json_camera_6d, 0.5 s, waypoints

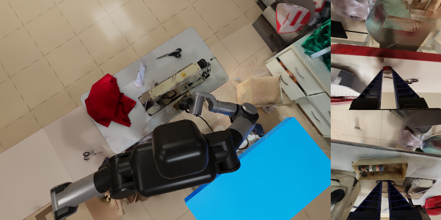R 116 -55 1063, -13 -2 99, -73 68 -8, 15. L -447 377 1125, -28 -19 94, -73 67 -8, 26. Camera 1131, 1 -11 -99
{"right": {"position": [0.116, -0.055, 1.063], "rotation": [0.672, 0.734, 0.097, -0.730, 0.679, -0.081], "gripper": 0.015}, "left": {"position": [-0.447, 0.377, 1.125], "rotation": [0.617, 0.712, 0.334, -0.734, 0.674, -0.082], "gripper": 0.026}}

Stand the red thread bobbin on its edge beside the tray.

{"right": {"position": [0.117, -0.055, 1.063], "rotation": [0.671, 0.735, 0.098, -0.730, 0.678, -0.081], "gripper": 0.016}, "left": {"position": [-0.412, 0.342, 1.081], "rotation": [0.740, 0.623, 0.254, -0.647, 0.762, 0.017], "gripper": 0.022}}
